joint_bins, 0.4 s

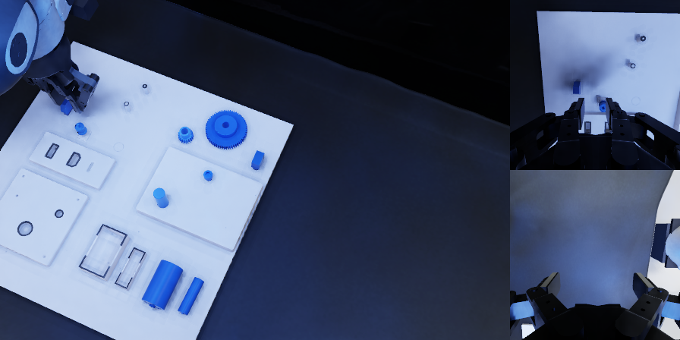R joints 0 -41 0 -154 0 111 44, 322 -254 298, -3 0 -100, -100 0 3, 85. L joints 16 14 -2 -136 1 151 -29, 498 371 81, 1 0 -100, -6 -100 0, 26. Camera 196 -13 787, 37 13 -92, 33 -94 0

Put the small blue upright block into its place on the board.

128 128 128 128 128 128 128 255 130 137 130 137 127 128 133 79
